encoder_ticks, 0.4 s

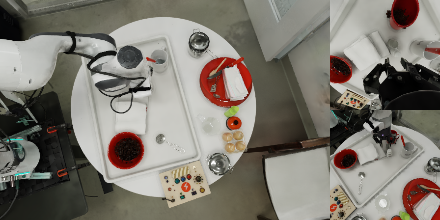R joints 25 27 -17 -115 17 143 50, 613 100 129, 5 6 -100, 79 60 8, 42. Camera 595 -213 1032, 7 20 -98, 94 -35 0
2334,2353,1854,742,2246,3671,2613,42

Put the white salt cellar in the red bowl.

2359,2426,1840,829,2230,3624,2710,42
